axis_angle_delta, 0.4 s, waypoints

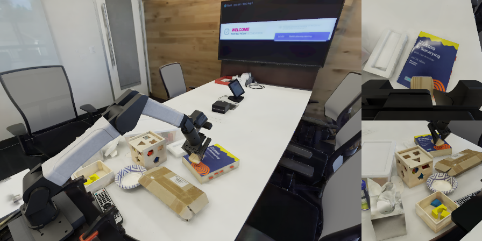R 570 -114 96, 52 0 -85, -1 -100 -1, 60. Camera -10 -493 640, 70 56 -45, 62 -79 -2

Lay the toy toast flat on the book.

position: 0.3 0.0 0.7; rotation: -0.15 -0.98 -0.10 1.2; gripper: 3.6
